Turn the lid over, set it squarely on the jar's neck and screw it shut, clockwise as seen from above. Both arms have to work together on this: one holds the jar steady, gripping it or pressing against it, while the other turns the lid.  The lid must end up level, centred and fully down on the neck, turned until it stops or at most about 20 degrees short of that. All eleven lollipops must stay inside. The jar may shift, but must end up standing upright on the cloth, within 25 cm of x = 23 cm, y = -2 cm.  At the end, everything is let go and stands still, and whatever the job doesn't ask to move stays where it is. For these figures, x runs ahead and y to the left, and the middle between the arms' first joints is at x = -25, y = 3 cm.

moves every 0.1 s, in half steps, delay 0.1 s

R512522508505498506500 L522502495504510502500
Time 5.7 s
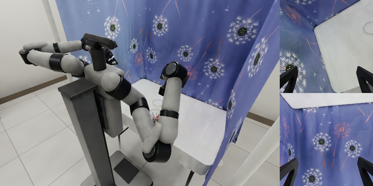C534 R554598421550561562425495566090e517614326 L455601502551561560547538421089e361566431

R524544516512494511500 L544502490508520504500
R535568523517492517500 L565506485512530508491
R540570526522492521500e490570526 L576510482513536510491
R547582531525490524500e491578536 L590512477515542511487
R551582536528488524500 L597514476516546513492
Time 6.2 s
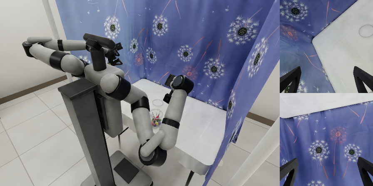C534 R561614426537559572423476560090e514624329 L468600501561557555529549418078e366558437

R553590536527488527500 L603514474518550516488
R555590535529488528500 L603514474518550516493
R552582538523492525500 L606512474520550515488
R543580545516492523500 L605516473517550514492
R521566563505492522487 L604516471517550514488
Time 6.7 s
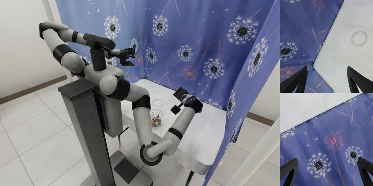C534 R573638436515548586427447543090e516634336 L494602496573556538489565425058e383542453

R510556572494494518487 L602514473518548516493
R487538588480496514479 L599518478516546513489
R477530597471498511486 L597520482515546511493
R469520604466498510477 L581528500509538505492
R470516605465498508485 L571530514504534499500
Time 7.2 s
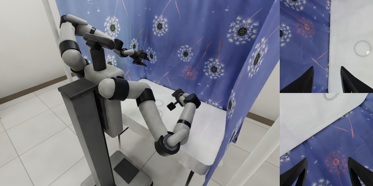C534 R568652457501560580436439547057e532627344 L519604493579559517457573447040e404537467

R472518598461502506481 L553542536495526494500
R477518594457506504490 L545546551488520489500
R474526591455512506489 L533552568483512483500
R468538586453514505495 L525556578479510481500
R464556576447518505500 L522558583478508479500
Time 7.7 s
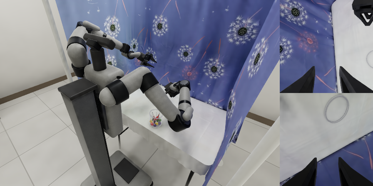C534 R558663479497587550443458570030e546620369 L531612506587550498456575451037e417548482

R461568566444520505500 L522558583478508479500
R463570556451518504500 L519554567480508483500
R464570548457516504500 L516552557483508486500
R474564534464514501500 L514542545484508487500
R478558526472510500500e478476583 L513536538488506489500
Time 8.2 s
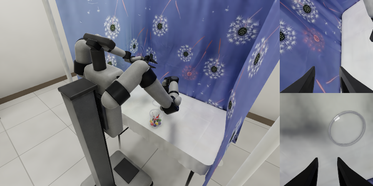C534 R550682493497600509457490590029e542623399 L536622526594532487467574442037e426568493

R489530515484504500500e493472545 L507526515493504495500
R502504509 L503514497
R509492505 L502502490
R507498499 L502498493
R506502498 L502498493
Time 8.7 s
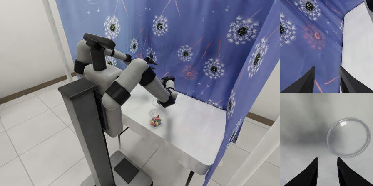C534 R547687495498600499459500591029e539620409 L537627531595528485469573439037e430576495

R506502498 L502498496
R506502498 L502496499
R503502497
hold
hold
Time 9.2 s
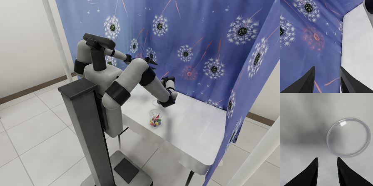C534 R547687495498600499459500591029e539620409 L537627530595528484468573439037e430576495

hold
R503516500
R503534500
R503554497
R495560504
R491560502
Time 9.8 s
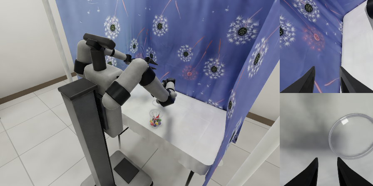C534 R550694496499600500460500592029e538620411 L537627530595528484468573439037e430576495

R490554500
R490540503
R490530503
R491520502
R493514501
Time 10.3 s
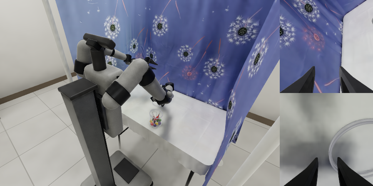C534 R549705496499600500460500592029e534622416 L537627530595528484468573439037e430576495

R493508501501498502471
R493504501501498502471
R494502499500498500485
R495504497
R495504497
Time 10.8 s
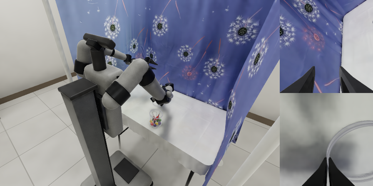C534 R549706496498600500460499592003e534622416 L537627530595528484468573439037e431576495

R496504498
R500476497 L504518486506502495500
R506450495 L504536473512502490500
R526418494500492500498 L508558457519502482500
R551404489499490498498 L505578449522504479500
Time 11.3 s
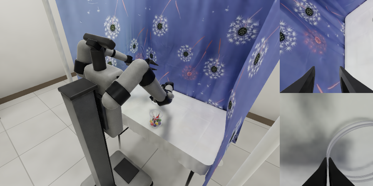C534 R547700496496600500458498591003e535621414 L539629527596523485472579446037e432579495

R570392491499484496498 L509588438525506477500
R579388495502480496498 L509590438526504475500
R583392494502480496498 L510586440525502477500e444648502
R581400488499482496498 L498590444518502478500
R563416492497486497498 L482600463515498487500
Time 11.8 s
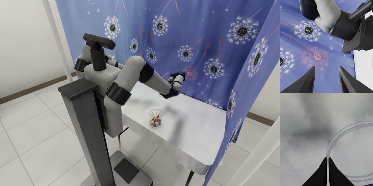C534 R563676493497600500444498583003e542608415 L544644511598504482490595469037e431600495

R544426503500486497498e485418554 L489584465512498490500
R518456509502490499498e485446538 L497540471506500492500
R500476513 L501510486
R492492512 L500496497
R495498504 L501496502
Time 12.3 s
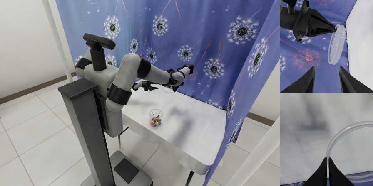C534 R572665492499600499438500578003e541595423 L542659506598502482494597477037e426620490

L501496502
L500496500
R500496503
hold
hold
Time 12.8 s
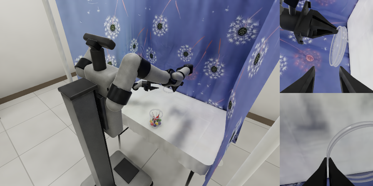C534 R571665492498600499438499578003e541595423 L542658505598501483495597476037e426621489

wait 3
L510514497513500497500
L521526491529500494500
L532536482529500494500
L540540470525502495500
L542524476513502497500
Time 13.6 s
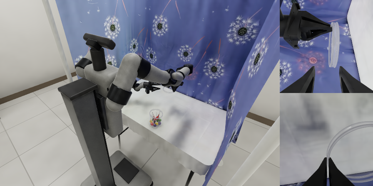C534 R571665492498600500438499578003e541595423 L546662505599501483498600497037e429628485

L537512482
L527502488e525528474
L521498491e520530473
L509506492498500501464
L504516483498504504464
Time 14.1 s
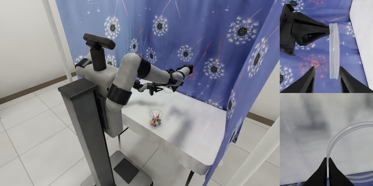C534 R571665492498600500438499578003e541595423 L553662504599499484501600501029e436636479

L499512493498502504478
L502504493500502503492
L502506493500502503492
L501506494500502503492
L501504494
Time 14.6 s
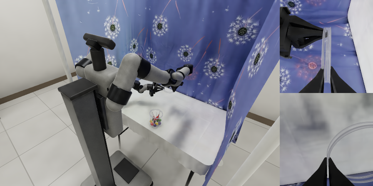C534 R571665492498600500438499578002e541595423 L553664504599500484500600500009e436636478

L501504494
L502502496
hold
L502498496
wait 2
R500500500500500500525
R500500500500500500525
R500500500500500500519
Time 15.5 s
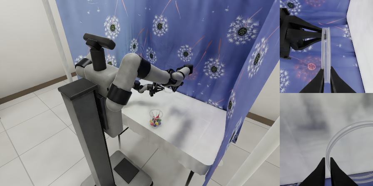C534 R571665492498600499438499578016e541595423 L553664503598501482499600500008e436636478

L498500507
L498500507
L498500504
L498500504
R500492500 L498500504
R500484500
R502474496 L499500498485498504493
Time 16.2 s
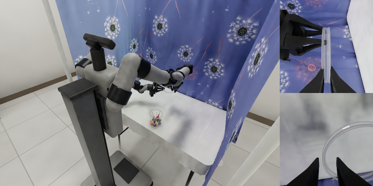C534 R570664493497600500437498578026e541594422 L554664502598501482499600500008e436637478

R505470491499506498500 L498500494471498506493e491530474
R503470482500512497500e521452462 L494500489456498510493e483536467
R498466478500514497500e526450447 L490510488446496513493
R497460468502518496500 L491506474437500515493
R495464460501524494500 L491506479434498518493
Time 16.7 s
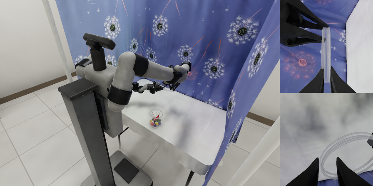C534 R567659490496600500443498582026e545586414 L553662501599502485493594467008e433642473

R484478449499526496500 L488510482433498519493e459502498
R481482443499530498500 L486512480433498519493e459498503
R476486439500530500500 L484508490436496520493
R470490439499530498500 L484504503436492520493
R461500434496528501510e508478426 L481508505433488519493
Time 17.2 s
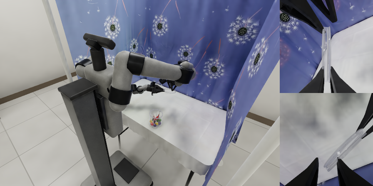C534 R562652480500600503467497594028e550576395 L552661491598506480480557420009e424644471

R453514425493526504509e505488431 L476512509434484521493
R446526420491526508513 L471512511435482522492e460490508
R441534416488526507508 L467510514435478522492e459486510
R438534416488526507513 L467504520437472521491
R439532413489526509508 L467496520440470519490
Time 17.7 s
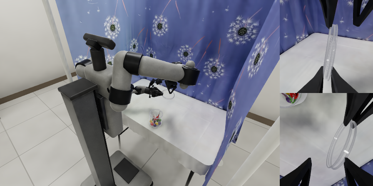C534 R556650470504600507494493600052e550570380 L547662480596511476476496403012e415644469

R438538406488526510513 L467498517441472520489
R435540403486528511508 L468498524444470520489
R434542404485528513512e495504453 L467496530444470520488e475500492
R434544399482530512507e494508455 L466498528444470520487e475500492
R437548402482528515509 L461504522448468522486
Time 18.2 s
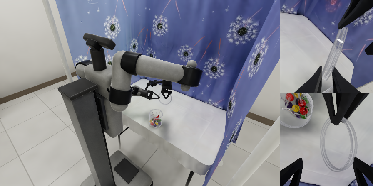C534 R548651459506599510518489598078e548566371 L538662467596515475489437423016e407646463

R442546405482526515500 L456512513448466522485
R447542414483522514507 L450520492445468522484
R446530435489516512500 L444524461440474519486e447496461
R474506478498508504500 L441522419438484513500e439486464
R501498494 L435540416443488519500
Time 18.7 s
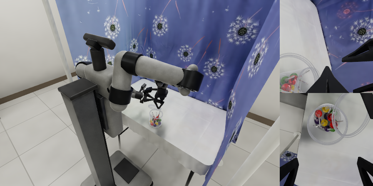C534 R537659442499600500536500593089e547567365 L527663460597520486514408464000e398648454

L445534431453488515500
R500500500 L500500500500500500500
L500500500500500500500
L499494506
L493500485490498500500
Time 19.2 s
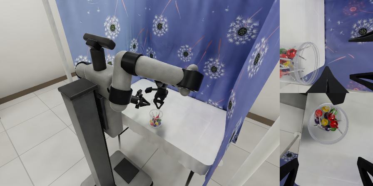C534 R537658442500600500537500593089e547567364 L521665452596522486520403483000e391646450

L497510497
L497508500
L498508501
R506502511501492502490 L494512505513502497500
R515506521503484500490 L489516509529508491500
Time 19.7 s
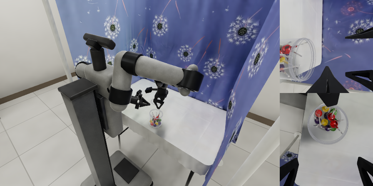C534 R537658442499600501537500593087e547567365 L520665451597521486519403485000e390646449

R526508528503480500481 L483522514545512486500e479470541
R527510530503480500487 L480528517556514482500e477464548
R527514535501474502475 L478528521563516479500
R530516540503472500483 L480526519563518479500
R534518544503470500472 L478528521563518479500
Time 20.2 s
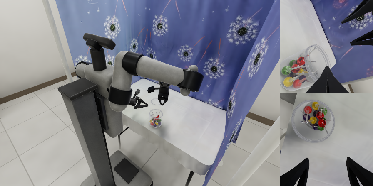C534 R543660451498600505519495598051e549569368 L517670454598513483501418443000e386640455

R533518546503468503482 L477528522563518479500e494476531
R532520548503470503476 L477528519563518479500e499480530
R530524548501472504487 L477526519566518479500
R524528548501474507487 L480522519565518478500
R522528549501476507495e512558542 L480526519562518477500
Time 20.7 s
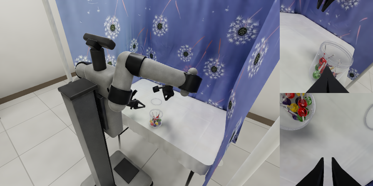C534 R551664464494599510493490599010e551576376 L511677460596507474478463410000e385637460

R520530549499478508491e510562546 L481526518563518479500
R515536547496480511500 L487522519562518477500e521512506
R510538544496482511500 L506522523563516482500e536518512
R507534549500484510500 L528522531567516486500
R503532547502482506500 L562512534568514488500
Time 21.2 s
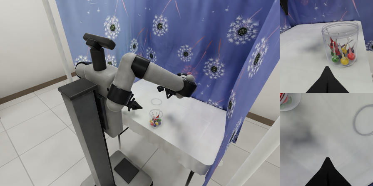C534 R556670477484598510478487597000e553589389 L508686465592511463462521410000e390640461

R500536541504480505500 L585512546569510492500
R498536538507478502500 L583510553566514498500
R497536537512476498500 L574502561564518499500e578496550
R490538535515474496500e484544531 L550502573563526507500e569474570
R487536531516474494500e485542526 L533498577561532511500
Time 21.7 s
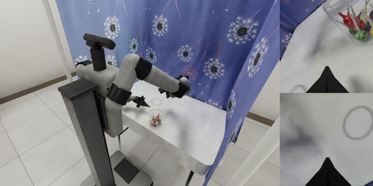C534 R558677487482597514460480590000e550598401 L524691477586532461450565443000e407644466

R485540528518474493500 L517502577560536516500
R486540524516472492500 L510506578557536518500
R485536526518472490500 L507504580558536520500
R485534528519472492500 L511500585558536520500e567440556
R485534526518474493500 L512498584558536520500e572438549
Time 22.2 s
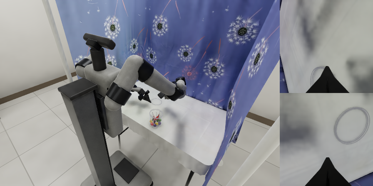C534 R556685495486595527439470573000e546606406 L526694496566565462429571498000e422634481

R487534521516476492500 L512498581558538517500
R487530519515478493500 L513496572554536515500
R489526515512482495500 L513496569550534516500
R490522513509484495500 L512496558541528512500
R492520512509486495500 L514492548535524510500
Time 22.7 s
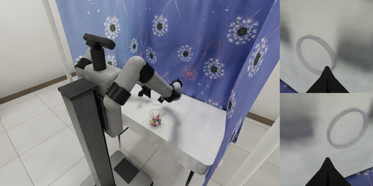C534 R554691500486592537424466555000e543612409 L526697516543589483426545550000e438622489

R495514507506492498500 L511494522517514504500
R497510500 L507496502504506502500
R500506497 L502500493
R500506497 L498502494
R500506497 L499502496
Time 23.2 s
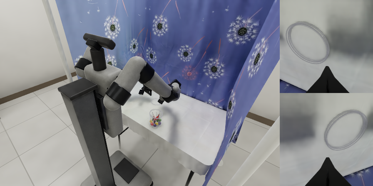C534 R553693502485590540421465550000e542613411 L528695521540591491430537561000e444618489

R502506496 L499504496
R502504496 L499502496
R502504499
hold
hold
hold
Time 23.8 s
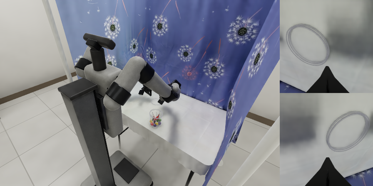C534 R553694501485591540421465550000e541613411 L527696521539591490430537561000e444619489

hold
R497514503 L500514500
R495530504 L498530501503500500500
R493542504 L500538500
R493548504 L503538497
R494536505498502501500 L505528496
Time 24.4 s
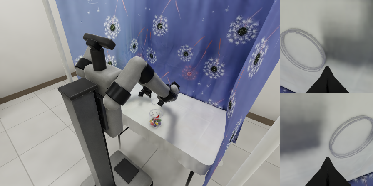C534 R553700501486591539420466550000e539614414 L527701521538592491430536562000e446619488

R491526505 L509516498
R490514510 L510510500
R495512507 L510508500
R493508504 L513500500
R489504506 L514498499e511488501
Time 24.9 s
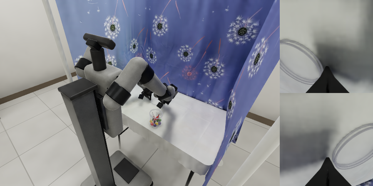C534 R551705502486591539421466551000e535615419 L527706518538592490430536562000e449620486

R491502508 L516496500e511486501
R488500510e493490514 L514494499
R491500508e494488515 L516494497
R492500509 L516496494
R491500508 L516494494
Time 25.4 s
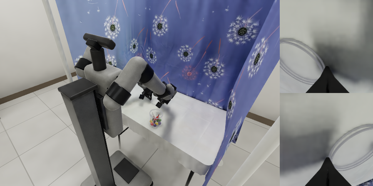C534 R550705504486591539421466551000e534614421 L528706519538592491430535562000e451619487

R491498508 L515492496
R492496506 L515490496
R493496504 L515486496
R493486504 L513480494
R491478505 L512474495
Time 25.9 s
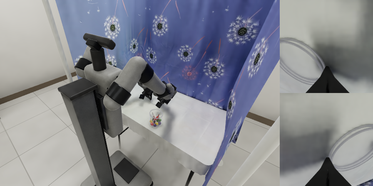C534 R550705503486591538422466552000e535614421 L528706519537592492429534562000e450618487

R494470508 L512470495
R493466511 L507470496
R493466511 L507472496
R492468509 L506476495
R491478508 L506484495e495486507
